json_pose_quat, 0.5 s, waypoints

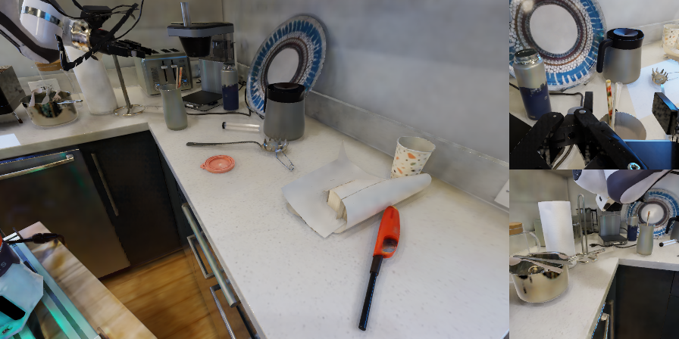R 623 254 270, 56 -79 -25, -82 -58 -1, 60. Camera 67 -597 405, 68 48 -55, 57 -82 0
{"arm": {"position": [0.623, 0.254, 0.270], "rotation": [0.276, 0.701, -0.367, 0.545], "gripper": 0.060}}

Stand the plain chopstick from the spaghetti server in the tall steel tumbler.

{"arm": {"position": [0.622, 0.250, 0.270], "rotation": [0.277, 0.706, -0.372, 0.535]}}
